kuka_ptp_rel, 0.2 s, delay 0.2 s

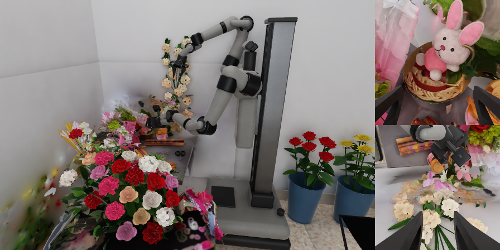R joints -24 162 38 -142 90 14 -49, 394 -148 427, 29 0 -96, 96 0 29, 34. L joints -20 4 -44 -88 8 33 1, 562 -132 115, 69 -55 -48, -69 -70 -19, 77. Camera 131 1233 631, 13 -93 -34, -99 -14 0

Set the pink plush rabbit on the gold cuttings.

R: GRIP(34.7)
L: PTP_REL {A1 -0.14, A2 -1.85, A3 0.11, A4 2.37, A5 -0.86, A6 -0.76, A7 -0.12}
L: GRIP(77.7)
